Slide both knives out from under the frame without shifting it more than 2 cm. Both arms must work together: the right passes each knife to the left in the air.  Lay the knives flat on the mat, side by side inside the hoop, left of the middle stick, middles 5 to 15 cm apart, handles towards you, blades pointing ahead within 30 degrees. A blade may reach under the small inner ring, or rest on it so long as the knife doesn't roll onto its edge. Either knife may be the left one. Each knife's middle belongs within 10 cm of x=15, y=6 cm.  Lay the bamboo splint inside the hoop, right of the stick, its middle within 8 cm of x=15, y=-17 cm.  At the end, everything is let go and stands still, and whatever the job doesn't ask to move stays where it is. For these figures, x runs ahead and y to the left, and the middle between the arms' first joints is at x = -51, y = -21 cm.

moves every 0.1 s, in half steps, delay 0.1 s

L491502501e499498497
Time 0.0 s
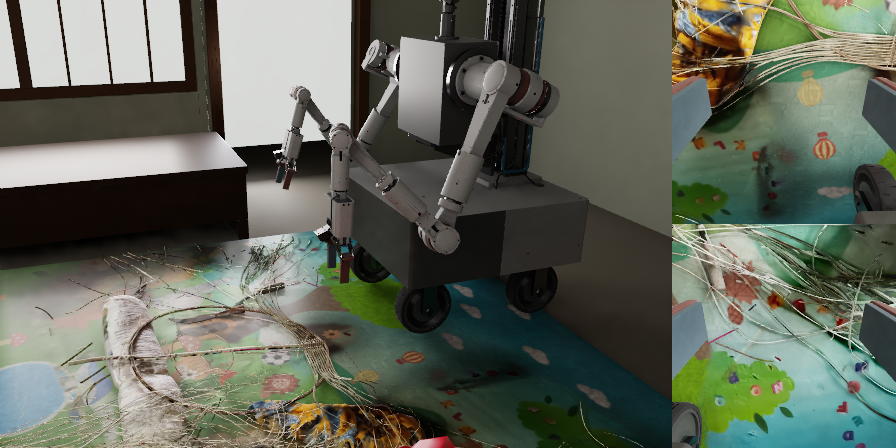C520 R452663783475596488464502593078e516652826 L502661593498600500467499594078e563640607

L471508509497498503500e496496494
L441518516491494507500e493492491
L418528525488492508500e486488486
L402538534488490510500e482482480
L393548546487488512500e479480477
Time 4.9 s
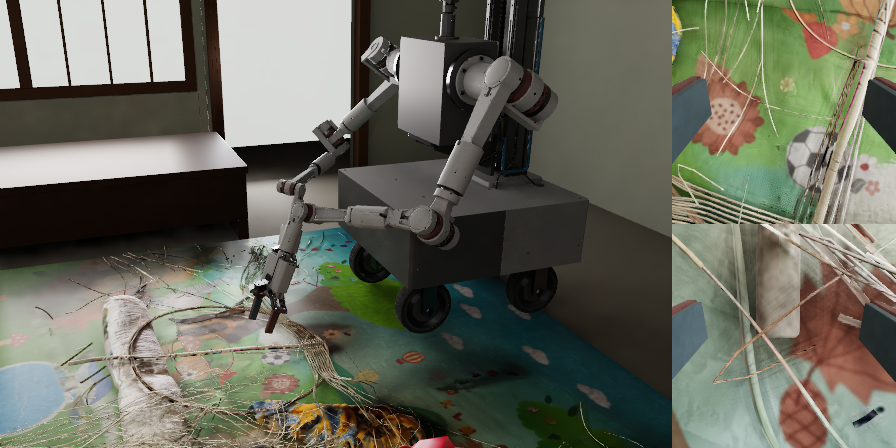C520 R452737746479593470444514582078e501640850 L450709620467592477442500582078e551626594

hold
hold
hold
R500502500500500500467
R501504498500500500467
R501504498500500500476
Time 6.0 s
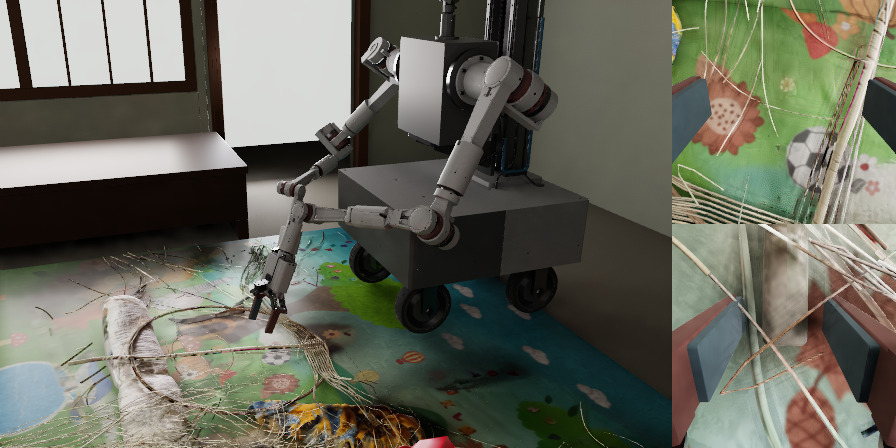C520 R452738745479593469444514582044e505643848 L450709620467592477442500582078e551626594

R500506500
R500506500
R500506500e511508493
R500506500e513508494
R503506499
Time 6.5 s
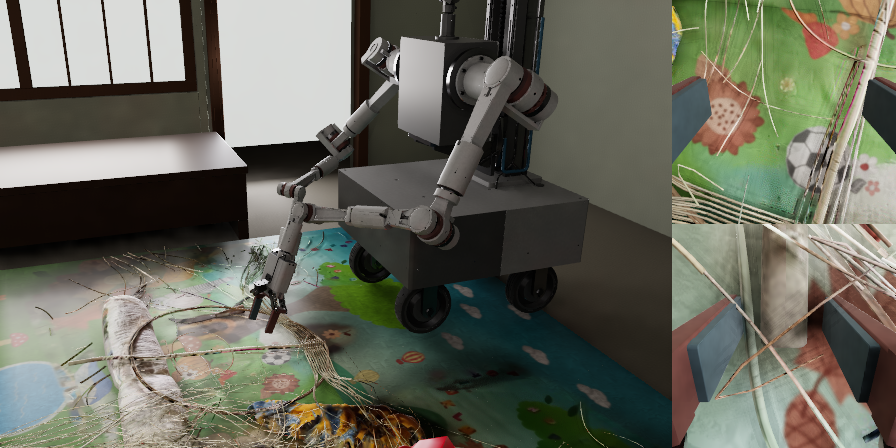C520 R451738745479593469444514582045e506643847 L450709620467592477442500582078e551626594

R500500500
R500500500
R502500501
R501498503
hold
hold
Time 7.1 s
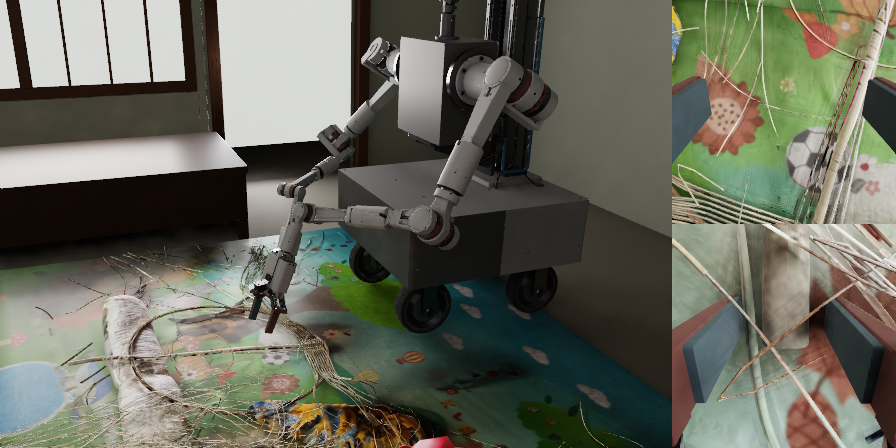C520 R452738744479593469444514582046e506644847 L450709620467592477442500582078e552626594

R500498500
R500494500
R501494498500500500460 Le513520516
R500498500500500500460 Le513520516
R500500500500500500467 L502504505
R500500500500500500477
R499500502500500500477
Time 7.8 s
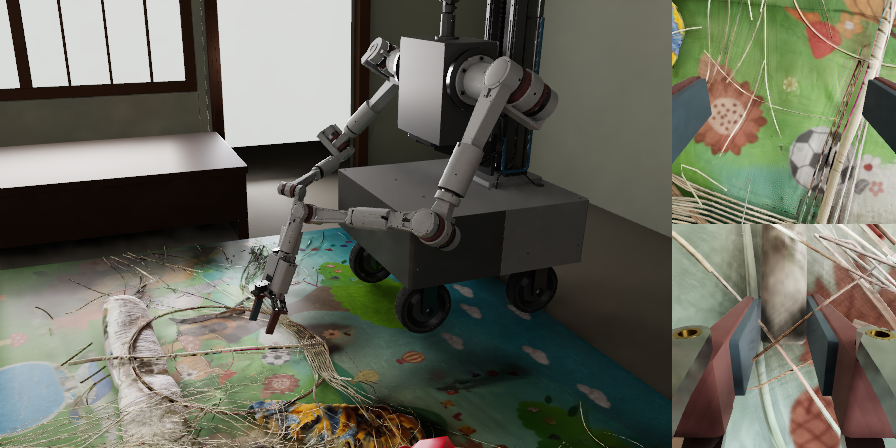C520 R452738744479593469444514582024e506644847 L451710620468592476442501581078e553628595

R500500500500500500477
R509498503
R518494509
R522494510 Le516528525
R522494508 Le522536534
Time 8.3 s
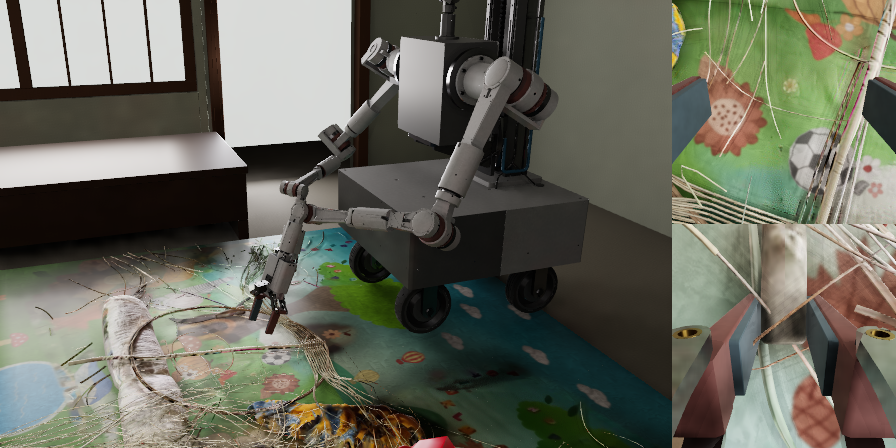C520 R455737746479593469444514581024e507643849 L450709619467591476442501582078e553629597

R541478517505500491490 L504486523504496500500
R559462526511500483490 L502462530503492497500
R561456525511500481490 L498454535503492497494e491516552
R559454524513500481490 L497454537503494497494e494520557
R559454524513500481490 L502460539506492496493
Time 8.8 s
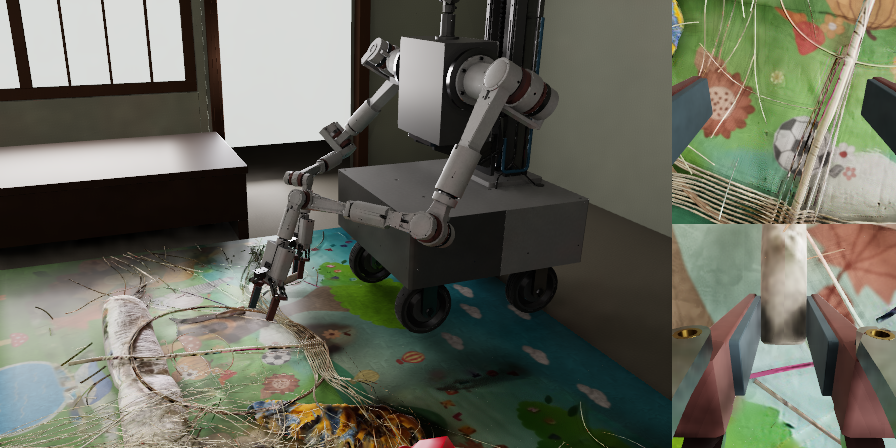C520 R470729753493598479446514583024e507642851 L451701627471593477438500578074e552632605

R560454522511500483490 L499458536506492496500
R531476514506500489490e496498500 L500476517503496497495e490500520
R524474509504500495490 L501478515503496499500
R518478509e500496506 L503484510e492496505
R524472509501498498490 L501480513501496496500
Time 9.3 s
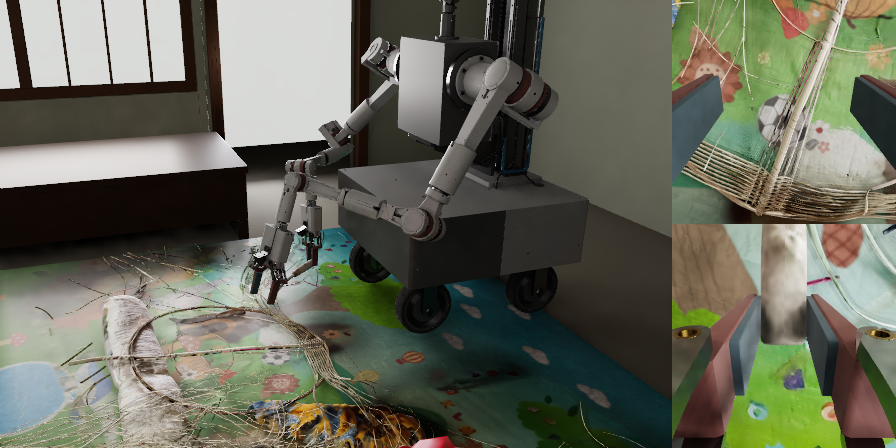C520 R481720756502599485447514584024e506641853 L451694635474594479434498575068e548631610

R516454502492500510490 L501470522503496497500
R500444489482500525490 L497468525505494498500
R499470497489498517490e520492533 L500484511503496499494e494500517
R492468469497492503490 L500472523503496497494
R489472466497494501490e479506471 L502476518e487494519
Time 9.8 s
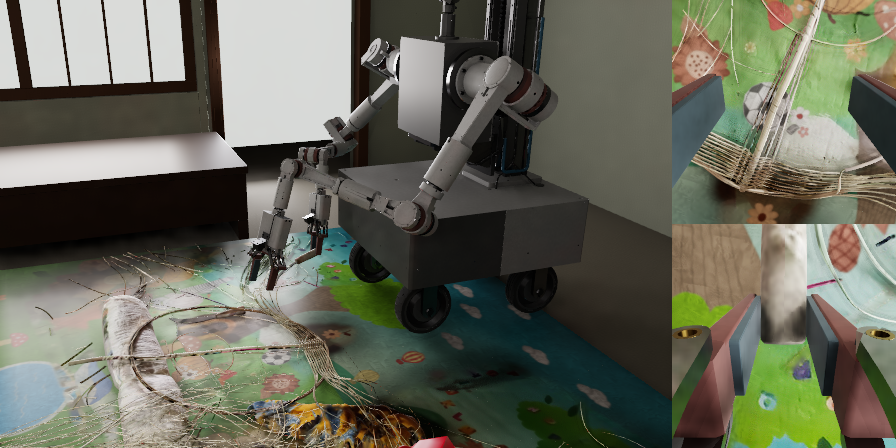C520 R481710755492597479444513582024e507640856 L452687639478595479431500572063e543627613

R482460446495492502490 L498464529505494498500
R478448428497486503490 L501450539506490496500
R468434407493484506490 L501444549507490494500
R470436410493484506490 L499442549507490494492
R471440412496486505490 L499442549507490494492
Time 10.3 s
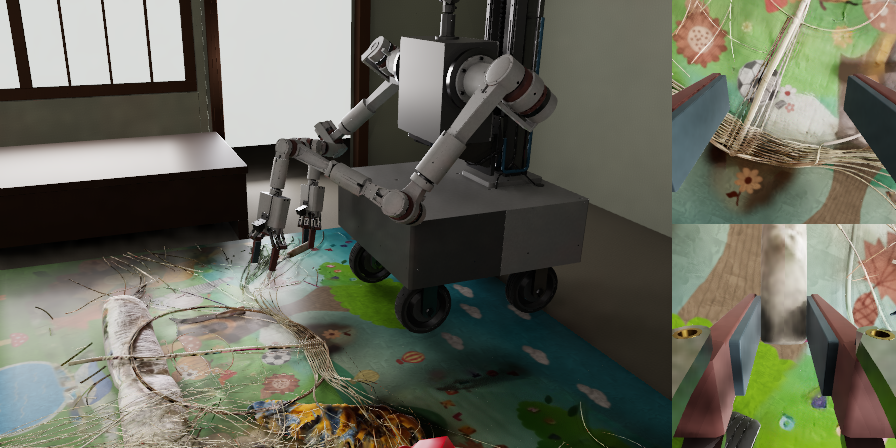C520 R475696736491596473434515574024e496640841 L451675650483597482425500567061e536622621

R471438412496486505490 L501442549508490495491
R470436408494484504490 L500442551508492495500
R472438409494484504490 L500444551508492495494
R472436409494484504490 L502442552508490495500
R471436410494484504490 L502444552508490495494e469454527
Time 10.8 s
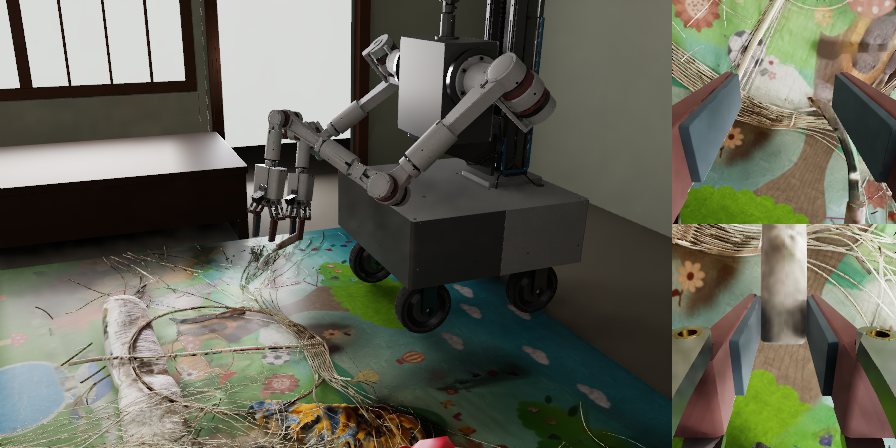C520 R467680713492594468424515563024e483636819 L451659663489598486419500559049e527613631

R471436410494486504490 L501444554508490495500e467448520
R473438413496486505490 L502442548507492494493
R471436410494484504490 L500442551509492493495
R483462447497492503490 L501466532506496496500
R497488486e504500482 L502492511e496492500
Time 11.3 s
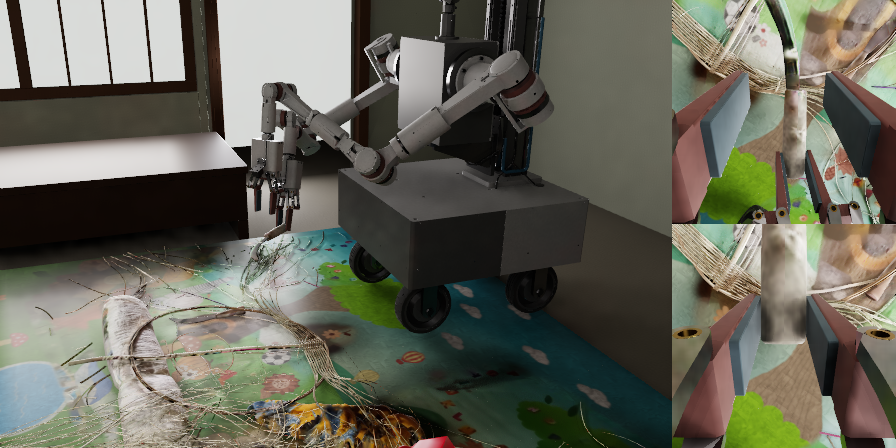C520 R461665692493593463416514552024e475628802 L451645676493599490415500553042e521602637

Re508508496 L503502503e500500494
hold
hold
L503502503
L501502503
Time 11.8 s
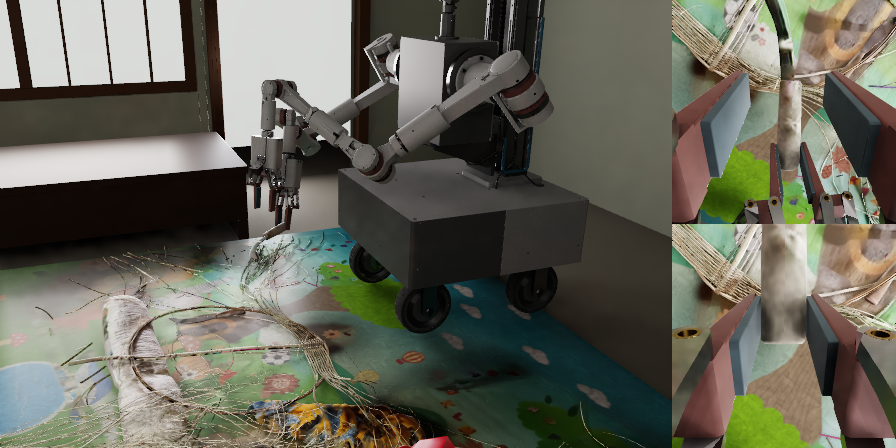C520 R461666693493593464416514553024e475628800 L451646675494599490414500552042e520600637

hold
hold
hold
hold
L499548508e510522502
L502636522500498500500e530558507
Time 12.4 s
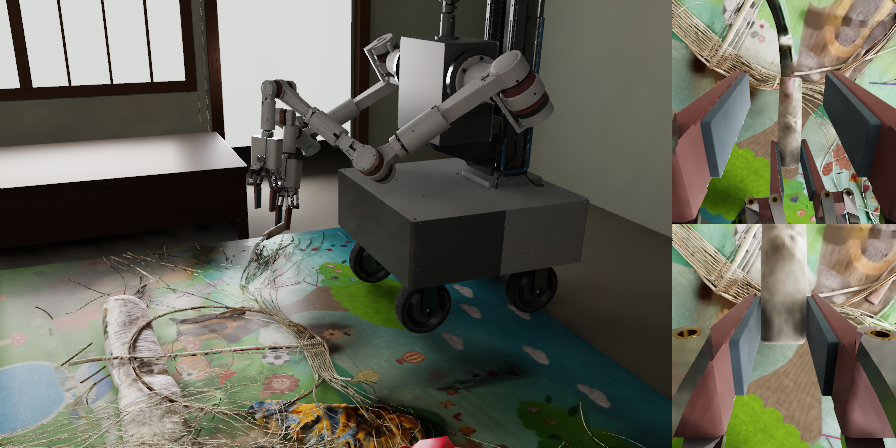C520 R461666693493593464416514553024e475628800 L450649676494599491415499552042e521603637

L512654524e535566509
L514582509e519536505
L506518502
hold
hold
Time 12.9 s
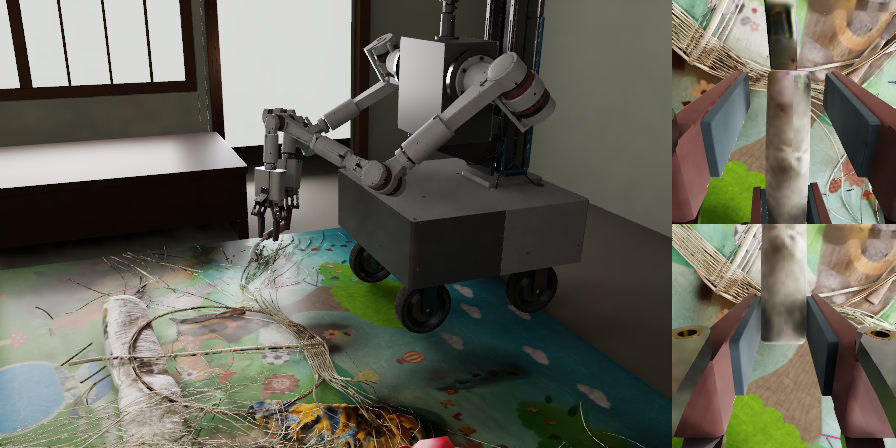C520 R461666693493593464416514553024e475628800 L452669679495599490415501552042e526611639

hold
L500500500500500500460
L500500500500500500460
L500500500500500500470
L500500500500500500478
L500500500500500500478
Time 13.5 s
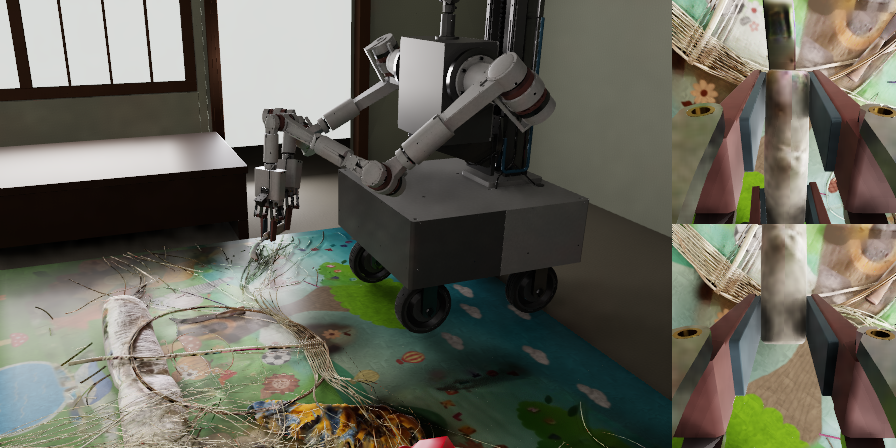C520 R461666693493593464416514553024e475628800 L452669679495599490415500552022e526611639

L500500500500500500478
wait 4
R500500500500500500521
R500500500500500500521
R501500498500500500519
hold
hold
hold
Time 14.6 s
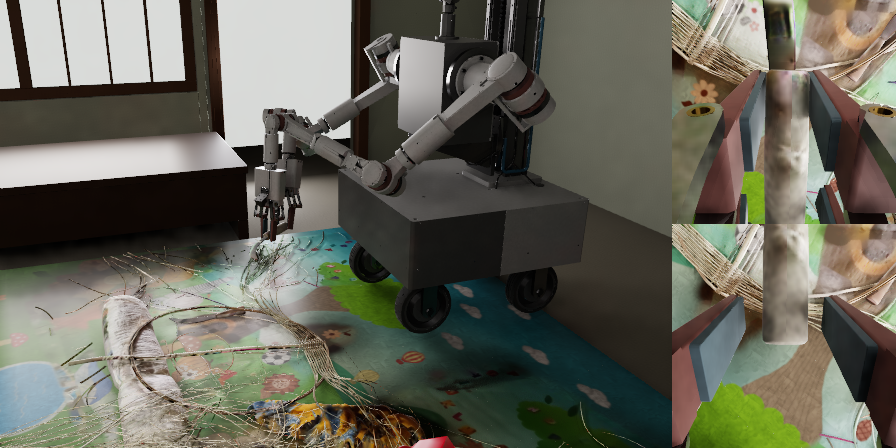C520 R461666692493593464416514553044e475628801 L452669679495599490415501552022e526611639

hold
R516476525500500500511
R532450552500500500511
R517466534497500501507
R502492507
hold
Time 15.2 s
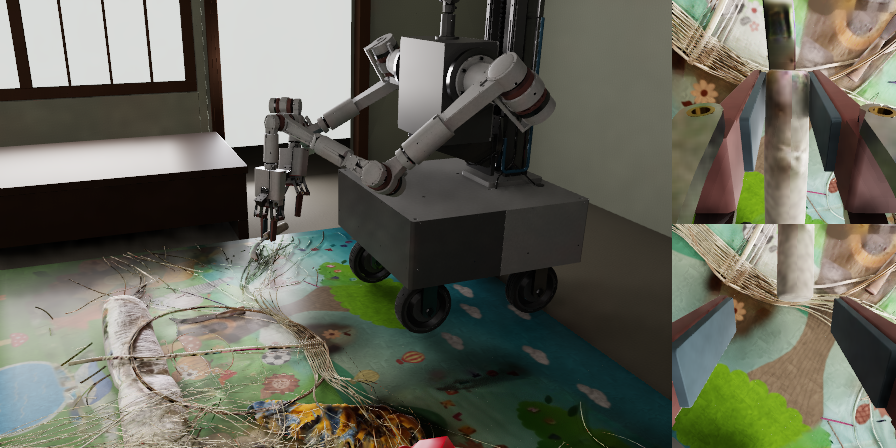C520 R465659698493593463416515552054e475628803 L452669679495599490415501552022e526611638

hold
L496510494502502501490e503504493
L489540472501510503490e512518474
L482574444500518506490e522532453
L482610416499526508490e537546430
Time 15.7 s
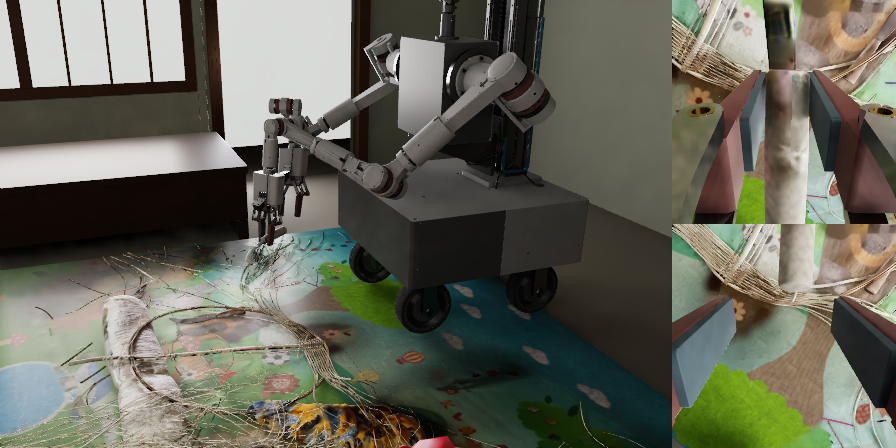C520 R465659698493593463416515552054e475628804 L449676674491599493419497558022e529615632

L485630396497532507490e548550417
L495644375495538509490e560552407
L508648362491542512490e572552399
L525644358488542510490e580546400
L537630365486544508490e579536408
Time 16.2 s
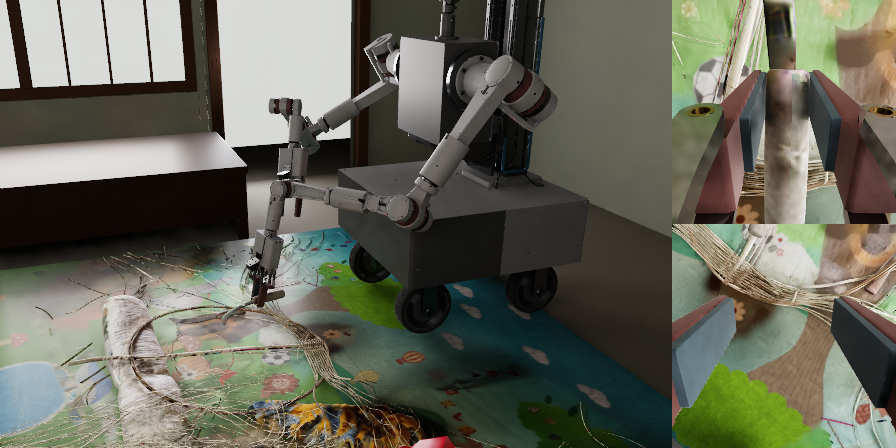C520 R465659698493593463416515552054e475628804 L448712643478597493447494584022e544626610

L543612377486542508490e576526417
L548592394487536506490e569518430
L543566420490528503490e553510449
L526538452496516500490e533506469
L511514483e512502490
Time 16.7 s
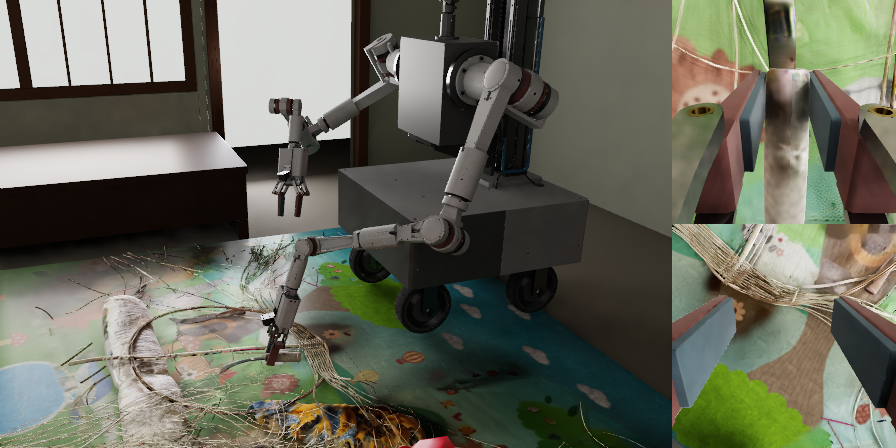C520 R465659698493593463416515552054e475628804 L458734618471595492474500597022e559631594

hold
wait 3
L500502500
L500504500501500496490
L502506501501500492490e500516530
L498504499500500494490e502522539
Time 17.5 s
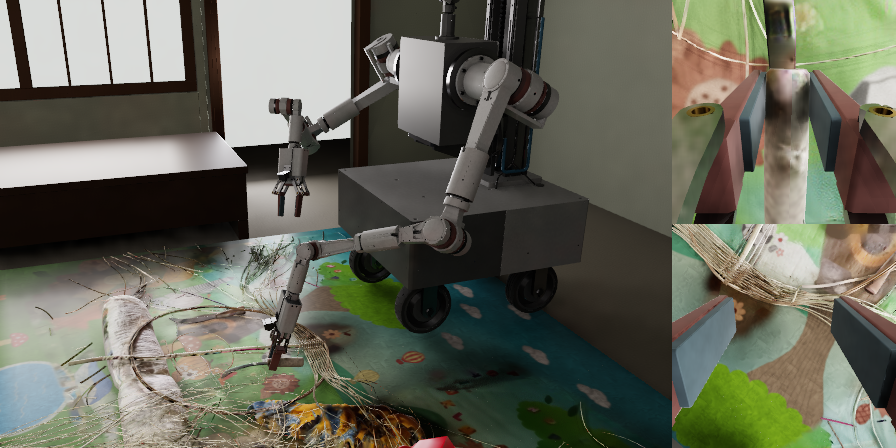C520 R465659698493593463416515552054e475628804 L458734617473596492475501597022e559632595

L499504502504498495490
L502508505502500494490
L500504500502500494490
L499502502e498510523
L498502499501500496490e498512527
